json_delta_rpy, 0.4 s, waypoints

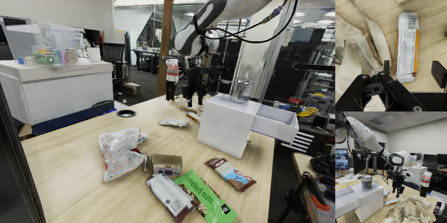R 563 -349 73, -22 8 -97, 49 87 -4, 64. Camera 367 389 334, 38 -84 -39, -88 -45 10

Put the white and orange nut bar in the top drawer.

{"arm": {"position": {"x": 2.9, "y": -2.2, "z": 0.0}, "rotation": {"roll": 1.8, "pitch": -0.9, "yaw": -2.1}, "grip": 0.72}}
